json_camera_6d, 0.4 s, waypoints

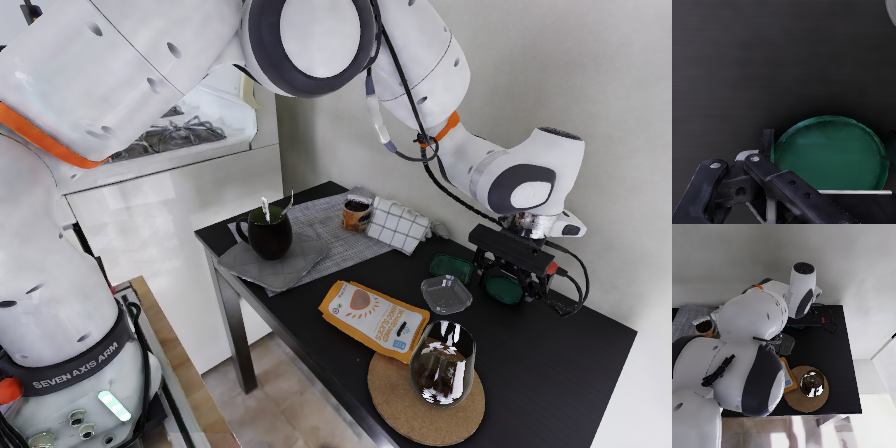R 351 150 703, -3 86 52, -63 -41 65, 81. Camera 511, 1 -84 -54
{"arm": {"position": [0.351, 0.150, 0.703], "rotation": [-0.773, 0.311, -0.553, -0.634, -0.413, 0.654], "gripper": 0.081}}

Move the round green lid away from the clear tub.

{"arm": {"position": [0.362, 0.154, 0.711], "rotation": [-0.770, 0.336, -0.543, -0.639, -0.418, 0.647], "gripper": 0.064}}
